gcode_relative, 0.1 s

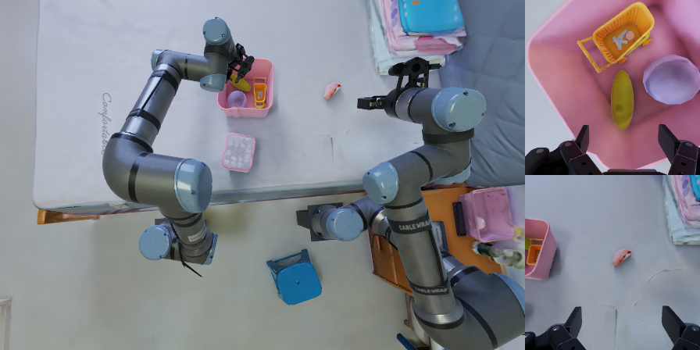R 379 -400 425, 47 -2 -88, 0 -100 2, 88. L 660 18 160, 19 -12 -97, -75 62 -22, 79. Camera 90 -6 1091, 13 -5 -99, -9 -100 4

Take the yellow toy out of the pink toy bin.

T2 G91 G1 X0.8 Y-0.3 Z-5.7 A-0.2 B-0.1 C-0.1 S70.7
